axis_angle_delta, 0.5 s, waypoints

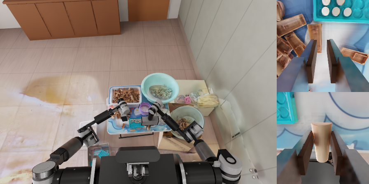R 445 -114 33, -1 3 -100, 3 -100 -3, 19. L 530 86 50, 0 -8 -100, -100 -7 1, 11. Camera -91 12 1357, 57 -3 -82, -4 -100 1

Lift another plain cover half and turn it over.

right position: -0.1 -0.2 -0.5; rotation: -0.94 -0.35 0.03 1.1; gripper: 1.5
left position: -0.1 -0.1 -0.4; rotation: 0.04 -0.57 -0.82 0.6; gripper: 1.1
